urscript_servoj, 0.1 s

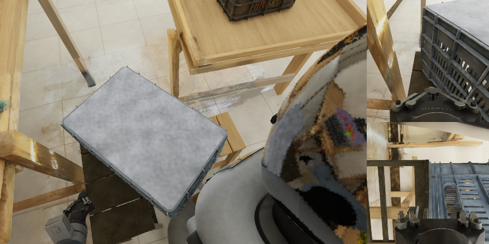R joints -63 66 -21 35 -108 16 82, 167 -54 14, 28 96 0, 1 0 100, 64. L joints 118 -46 -63 -123 -47 27 8, 347 392 257, 73 -14 -66, -18 -98 1, 0. Camera 69 142 1042, 38 -23 -90, -51 -86 0
servoj([-1.0910, 1.1447, -0.3720, 0.6134, -1.8787, 0.2749, 1.4358]) # right
rq_move(98) # right
servoj([2.0653, -0.8050, -1.0982, -2.1460, -0.8223, 0.4672, 0.1378]) # left
rq_move(255) # left

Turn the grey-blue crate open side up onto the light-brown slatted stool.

servoj([-1.0874, 1.1423, -0.3675, 0.6112, -1.8767, 0.2725, 1.4375]) # right
rq_move(96) # right
servoj([2.0671, -0.8066, -1.0986, -2.1428, -0.8217, 0.4683, 0.1360]) # left
